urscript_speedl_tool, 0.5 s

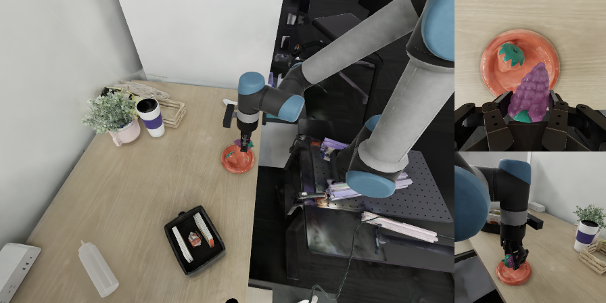R 71 687 536, 1 100 0, 17 0 98, 46. Camera 766, 0 81 59, 100 0 0

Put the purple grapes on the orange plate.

speedl(in_tool([0.000, -0.001, 0.053, 0.00, 0.00, 0.00]), a=5)
rq_move(234)
